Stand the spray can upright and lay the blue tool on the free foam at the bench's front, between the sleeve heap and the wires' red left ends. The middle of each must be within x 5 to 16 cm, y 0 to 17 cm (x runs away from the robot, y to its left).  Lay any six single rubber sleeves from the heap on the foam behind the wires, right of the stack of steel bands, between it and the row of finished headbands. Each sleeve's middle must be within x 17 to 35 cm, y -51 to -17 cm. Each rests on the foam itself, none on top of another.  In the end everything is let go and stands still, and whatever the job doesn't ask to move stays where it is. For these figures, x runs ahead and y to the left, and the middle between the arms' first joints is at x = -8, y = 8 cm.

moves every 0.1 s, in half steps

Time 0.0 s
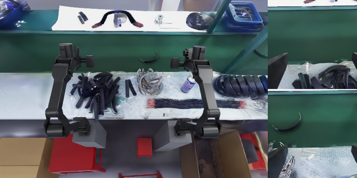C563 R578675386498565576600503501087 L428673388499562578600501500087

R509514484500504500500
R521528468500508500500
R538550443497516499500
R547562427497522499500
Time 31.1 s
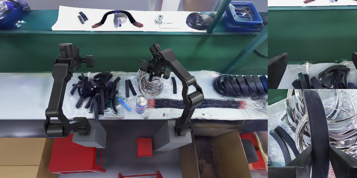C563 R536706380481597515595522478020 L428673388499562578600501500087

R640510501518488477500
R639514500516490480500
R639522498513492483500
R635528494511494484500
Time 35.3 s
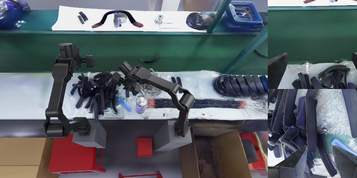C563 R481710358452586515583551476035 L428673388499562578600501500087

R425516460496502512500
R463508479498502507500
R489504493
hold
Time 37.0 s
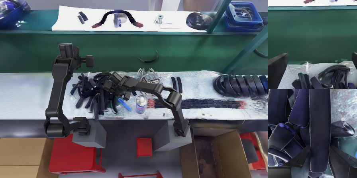C563 R468729357449585515581553476022 L428673388499562578600501500087

R500500500500500500493
hold
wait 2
R504482499500500500495
R511466496500500500507
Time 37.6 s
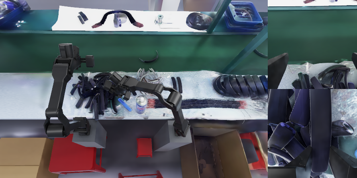C563 R468727357449585515581553476020 L428673388499562578600501500087

R515450495
R516446497
R516450497
R513456496
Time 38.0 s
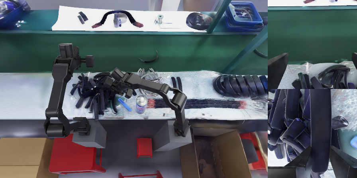C563 R471717356449585515581553475020 L428673388499562578600501500087

R508474497
R502492499
hold
hold
R524496509501500496500
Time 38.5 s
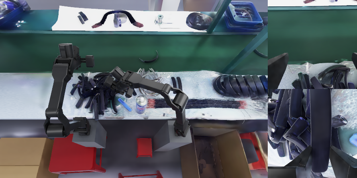C563 R472715356449585515581553475020 L428673388499562578600501500087

R551494521502498493500
R586488534501496489500
R606484540502494487500
R621482546503494484500
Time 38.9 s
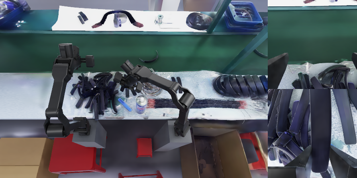C563 R490712364455588515585547478020 L428673388499562578600501500087

R625484546502494482500
R627484546502494482500
R629486543502494482500
R629490539504494482500
